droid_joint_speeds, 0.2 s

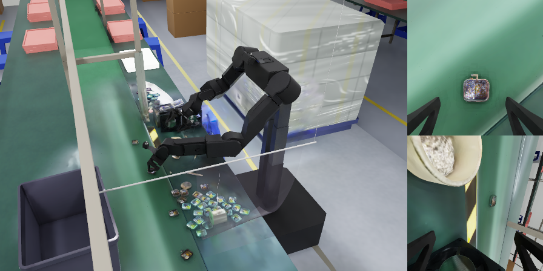R joints -14 37 30 -110 22 40 47, 437 -220 95, 78 3 -62, 62 0 78, 99. L joints 45 1 -19 46 12 -24 -58, 620 41 50, 40 -31 -86, -62 -78 0, 83. Camera 869 1485 1225, -28 -78 -56, -94 34 0

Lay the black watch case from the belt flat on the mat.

[0.00, 0.00, 0.00, 0.00, 0.00, 0.00, 0.00, 0.01, 0.05, 0.03, -0.04, -0.20, -0.04, 0.00, 0.19, 0.17]
